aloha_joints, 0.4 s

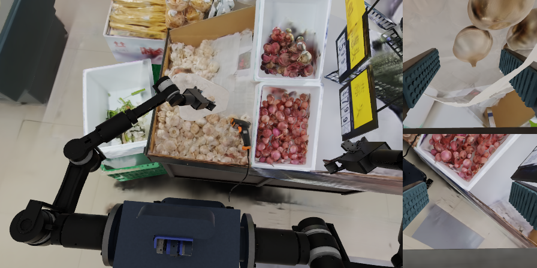R joints 51 -3 -110 101 123 -20, 300 -498 453, 29 -1 -96, 61 -77 20, 84. L joints 6 95 -43 104 -52 -9, 625 -48 158, 47 -33 -82, 66 75 7, 68. Camera 54 -45 1295, 32 1 -95, 7 -100 1
[0.112, 1.663, -0.744, 1.815, -0.900, -0.160, 0.80, 0.890, -0.053, -1.921, 1.755, 2.141, -0.345, 1.00]

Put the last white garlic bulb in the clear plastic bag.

[-0.024, 1.501, -1.009, 1.774, -1.008, -0.260, 1.00, 0.890, -0.053, -1.921, 1.755, 2.141, -0.345, 1.00]
